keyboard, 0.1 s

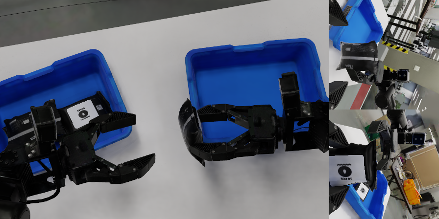R 55 738 197, -98 22 1, 9 35 93, 68. L -28 706 181, 92 21 33, 39 -37 -84, 95. Camera 921, 0 95 32, 100 0 0

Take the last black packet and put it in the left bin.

R> a3 r2 s1 j1 x40 L> d2 r2 l1
